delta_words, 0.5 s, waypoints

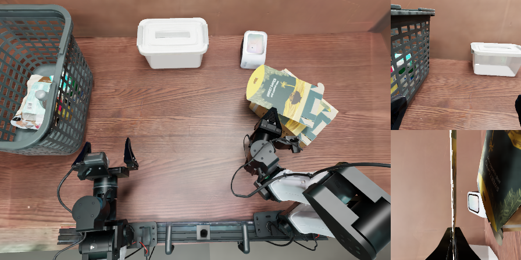R 235 634 280, 38 5 93, -5 100 -3, 1. L -233 595 165, -10 3 99, 99 -2 10, 99. Camera 792, 0 94 33, 100 0 0

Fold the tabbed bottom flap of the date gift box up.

R left 88 up 14 away 26 tipnear 1 ccw 30 tipright 2 close 1 L right 16 up 3 away 34 tipaway 1 cw 10 close 23
